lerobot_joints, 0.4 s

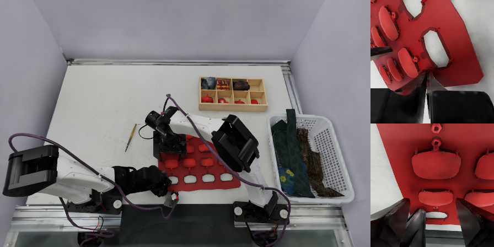R joints 57 124 94 -58 0 51, 189 42 30, 2 3 -100, 12 -99 -3, 65. L joints -76 72 15 9 -11 53, 124 59 17, 35 -60 -72, -69 36 -63, 0. Camera -184 -25 944, 51 1 -86, 5 -100 1
{"right_j1.pos": 57.1, "right_j2.pos": 123.5, "right_j3.pos": 93.6, "right_j4.pos": -58.2, "right_j5.pos": 0.3, "right_j6.pos": 50.7, "right_grip.pos": 80, "left_j1.pos": -76.2, "left_j2.pos": 71.9, "left_j3.pos": 15.5, "left_j4.pos": 9.3, "left_j5.pos": -11.2, "left_j6.pos": 53.5, "left_grip.pos": 0}

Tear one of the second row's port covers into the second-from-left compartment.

{"right_j1.pos": 57.3, "right_j2.pos": 124.2, "right_j3.pos": 93.3, "right_j4.pos": -58.4, "right_j5.pos": 0.0, "right_j6.pos": 50.7, "right_grip.pos": 80, "left_j1.pos": -76.2, "left_j2.pos": 73.6, "left_j3.pos": 14.4, "left_j4.pos": 6.5, "left_j5.pos": -10.6, "left_j6.pos": 53.6, "left_grip.pos": 0}
